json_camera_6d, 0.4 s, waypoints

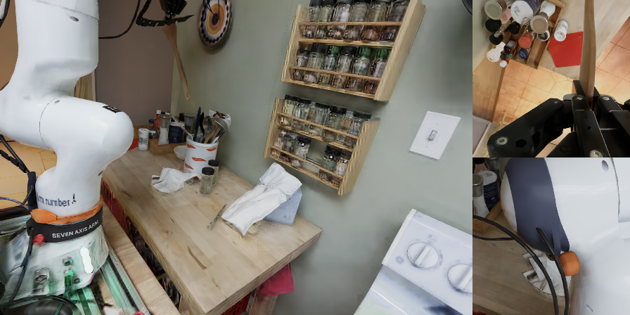R -262 -531 899, -39 71 58, -46 40 -79, 8. Camera 495, 18 -92 -36
{"arm": {"position": [-0.262, -0.531, 0.899], "rotation": [0.794, 0.581, -0.176, -0.465, 0.396, -0.792], "gripper": 0.008}}

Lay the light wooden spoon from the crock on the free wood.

{"arm": {"position": [-0.279, -0.418, 0.775], "rotation": [0.881, 0.321, -0.348, -0.438, 0.274, -0.856], "gripper": 0.000}}
